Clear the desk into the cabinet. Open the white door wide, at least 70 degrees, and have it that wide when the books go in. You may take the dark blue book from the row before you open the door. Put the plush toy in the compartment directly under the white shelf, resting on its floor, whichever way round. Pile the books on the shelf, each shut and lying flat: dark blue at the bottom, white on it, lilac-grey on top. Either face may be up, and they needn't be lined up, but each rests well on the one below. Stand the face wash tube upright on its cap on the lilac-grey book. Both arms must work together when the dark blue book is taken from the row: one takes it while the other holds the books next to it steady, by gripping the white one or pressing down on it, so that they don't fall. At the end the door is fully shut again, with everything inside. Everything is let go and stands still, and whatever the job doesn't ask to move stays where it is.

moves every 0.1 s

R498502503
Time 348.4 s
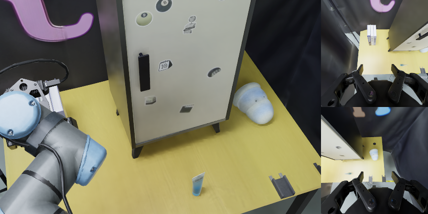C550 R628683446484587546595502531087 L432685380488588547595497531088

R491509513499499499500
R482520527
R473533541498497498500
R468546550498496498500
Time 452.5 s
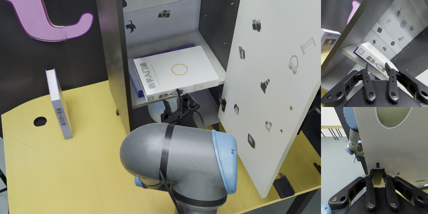C550 R589688402423557472466500594033 L508728452474504597577440523054

L500499500483502560500
L500500500482502559500
L506500503487501537522
L511500506491500515522
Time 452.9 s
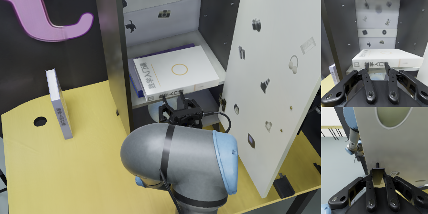C550 R589688402423557472466500594033 L509728452474505596597500526060

L515499508496498498522
L514499508496498498510
L514499508496498498500
L514499508495499499500
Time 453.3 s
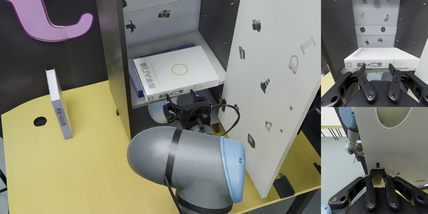C550 R589688402423557472466500594033 L514729455472511595596500528076

L512498506496499499500
L505498508498496499500
L498498510500494499500
L495499513500495500500
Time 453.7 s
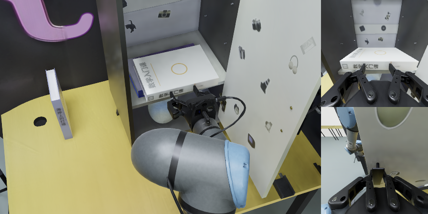C550 R589688402423557472466500594033 L516728458468514594594500533076

L494501513
L494501514
L493501514
L494501514
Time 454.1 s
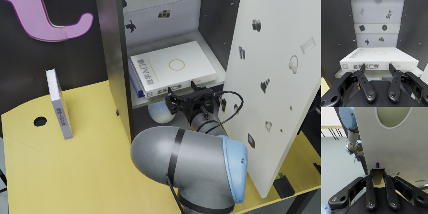C550 R589688402423557472466500594033 L514728463467514593594500534076

L494501514
L494501515
L493501515
L493501514
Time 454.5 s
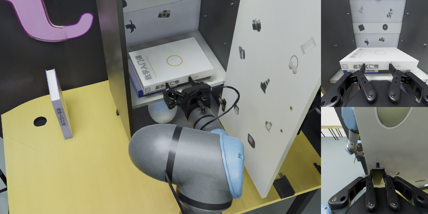C550 R589688402423557472466500594033 L513728468467514593594500534076

L493501514
L495501511
L496501508
L498501504
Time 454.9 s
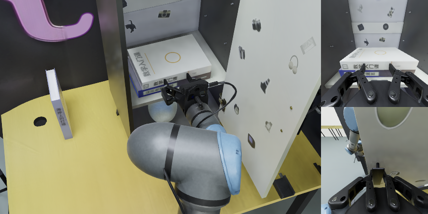C550 R589688402423557472466500594033 L511728472467514593594500534076

L498501503
L501501496
L503500489
L505500484
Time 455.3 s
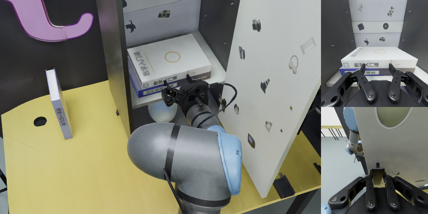C550 R589688402423557472466500594033 L512728470467514593594501534076

L505497483
L504498486
L504497486
L505498487
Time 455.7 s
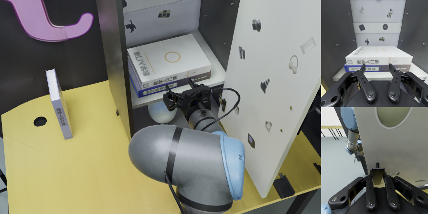C550 R589688402423557472466500594033 L513728465467514593594501534076

L505497486
L504498487
L503497488
L503498489
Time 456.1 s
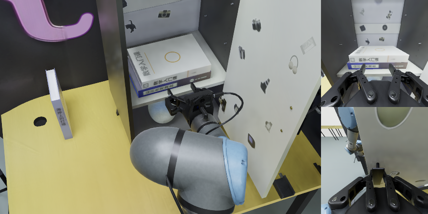C550 R589688402423557472466500594033 L514728461467514593594501534076

L502498492
L502494492
L502490491
L503487488
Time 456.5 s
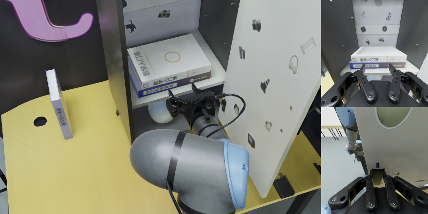C550 R589688402423557472466500594033 L515726458467514593594501534076

L503487488
L503488489
L502492493
L501497496
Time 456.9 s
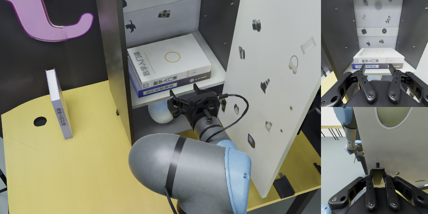C550 R589688402423557472466500594033 L516722455467514593594501534076

L500499499
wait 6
L490507498499499500500
L466525493496498501500
L433549483491497503500
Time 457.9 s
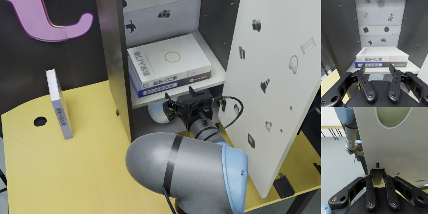C550 R589688402423557472466500594033 L509727453465516592594502535076

L409568468487496504500
L401573451484496502500
L408568438484495500500
L424556434486496499500
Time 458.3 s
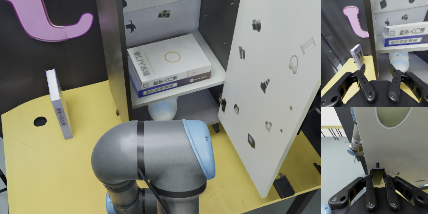C550 R589688402423557472466500594033 L475751436460532586591511539076

L445541441489496498500
L468525459493498498500
L487511481496499499500
L497503496
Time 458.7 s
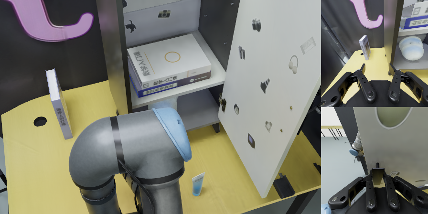C550 R589688402423557472466500594033 L463760423458540582591513540076

hold
hold
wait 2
L495503508501500499500
L479512529504501498500
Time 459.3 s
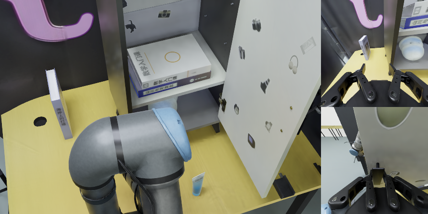C550 R589688402423557472466500594033 L462760425458539582591513540076

L455525555507502496500
L429538571510502496500
L411546570512503497500
L401552557512503498500
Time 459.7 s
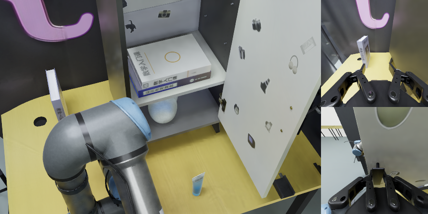C550 R589688402423557472466500594033 L438773449463530588592504538076

L403553539511503500500
L419546521509502500500
L447532508506502501500
L476516502
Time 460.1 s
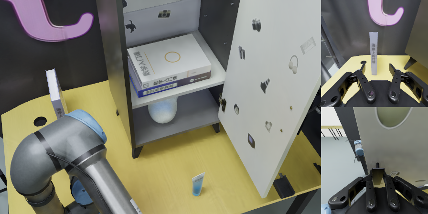C550 R589688402423557472466500594033 L412788458465521591594500535076

L494505500
hold
hold
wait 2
L497500504500500500486
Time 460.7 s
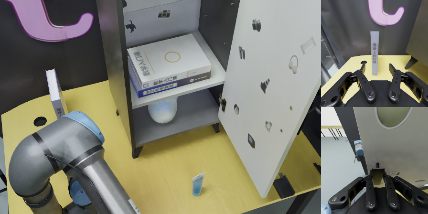C550 R589688402423557472466500594033 L411788459466521592594500535076

L494498509500500500486
L491496513500501500486
L494496510
L494495511
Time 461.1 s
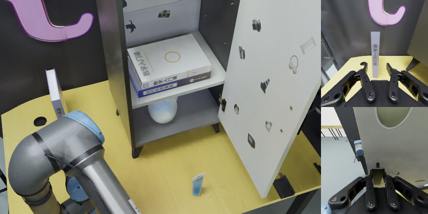C550 R589688402423557472466500594033 L409788462467521592594500534062

L492495511
L491494514
L494495510
L495496511
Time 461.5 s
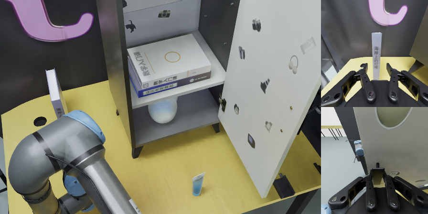C550 R589688402423557472466500594033 L406787466467521592594500534062

L494496512
L493495516
L495496511
L496497512
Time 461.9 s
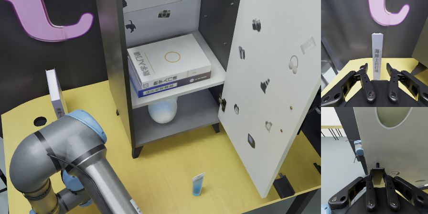C550 R589688402423557472466500594033 L404786470467521592594500534062

L495498513
L494498516
L496500511
L496501511
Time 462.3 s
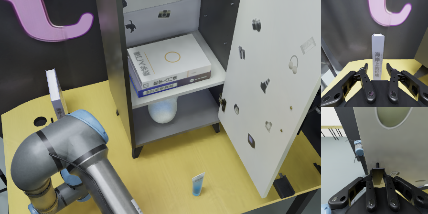C550 R589688402423557472466500594033 L402785475466521592594500534062

L496501512
L495501516
L495501516
L494501516
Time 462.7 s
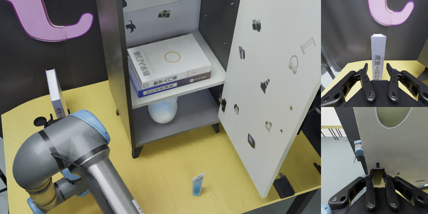C550 R589688402423557472466500594033 L401785480466521592594500534062

L494500515
L495500515
L495501515
L496501512
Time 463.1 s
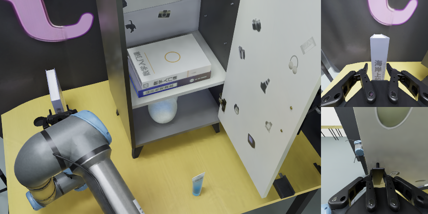C550 R589688402423557472466500594033 L399785486466521592594500534062

L497501509
L499500505500501500460
L500501504500501500460
L500501502500501500460
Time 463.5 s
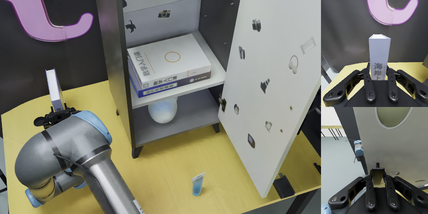C550 R589688402423557472466500594033 L398785488467521592594500533042

L499501501500500500460
L499501500500500500464
L499501500500500500464
L499501500500500500464
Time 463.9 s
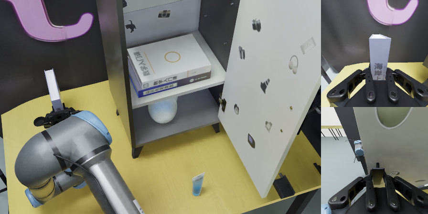C550 R589688402423557472466500594033 L398785488467520592594500533037

hold
L499496496499498499490
L499491493499497499490
L499486490499496499490
L500482492500497500490
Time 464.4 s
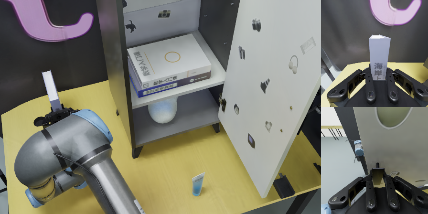C550 R589688402423557472466500594033 L398783485464522591593500537036

L499483492500497500490
L500486490500494500490
L501489488499491500490
L502489485499489500490
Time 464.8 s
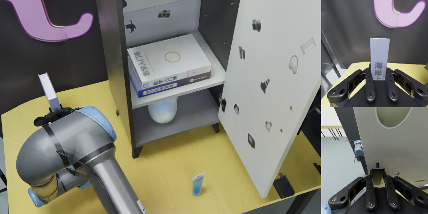C550 R589688402423557472466500594033 L397780481457524587590500544036

L501490486499490499490
L503492486499490499490
L505492486499491499490
L506493485499491500490
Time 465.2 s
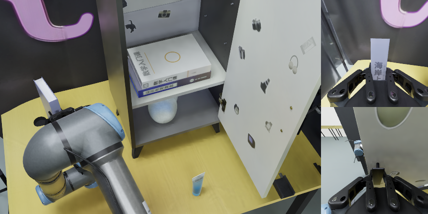C550 R589688402423557472466500594033 L398778475447526580583500555036

L505492485500491499490
L504493488500492500490
L505493489500493499490
L505495489499493500490
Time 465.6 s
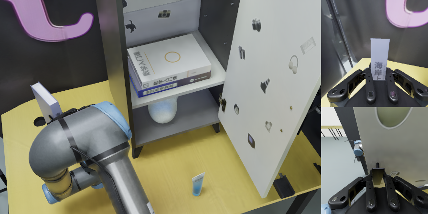C550 R589688402423557472466500594033 L399777470439528574577500563036

L506494488500492499490
L505494488500493500490
L504494489500494499490
L504495491500495500490
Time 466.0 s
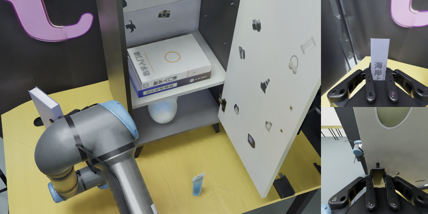C550 R589688402423557472466500594033 L401777466433530568572500570036

L503495494500496500490
L504491493
L504487492
L505483490
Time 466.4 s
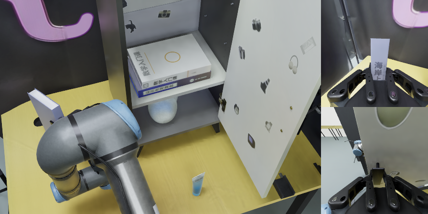C550 R589688402423557472466500594033 L402775463432530566570501572036

L504483490
L504484490
L502489495
L501493498
